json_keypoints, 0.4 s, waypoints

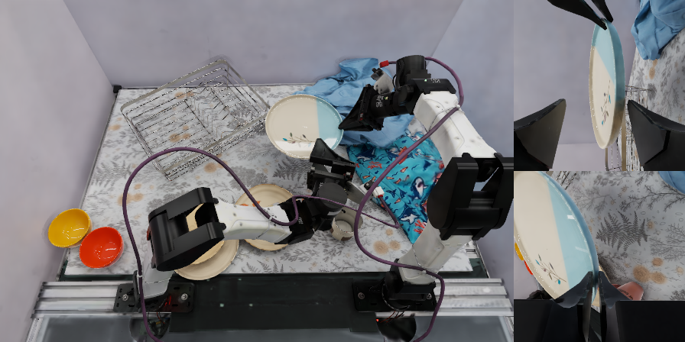R 405 -199 200, 42 61 -68, -1 -74 -67, 6. L 306 -123 210, 95 -32 -6, -9 -7 -99, 70. Camera -128 22 849, 52 2 -86, 0 -100 -2
{"right": {"points": [355.2, -271.4, 280.9, 405.5, -189.0, 208.4, 405.2, -208.4, 190.9]}, "left": {"points": [193.0, -84.5, 217.6, 302.3, -126.2, 165.2, 310.5, -119.8, 254.5]}}

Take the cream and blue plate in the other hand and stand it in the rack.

{"right": {"points": [355.0, -271.2, 281.2, 405.4, -191.1, 206.6, 405.1, -206.0, 193.2]}, "left": {"points": [213.1, -78.4, 198.0, 321.9, -118.8, 143.6, 331.0, -114.7, 233.0]}}
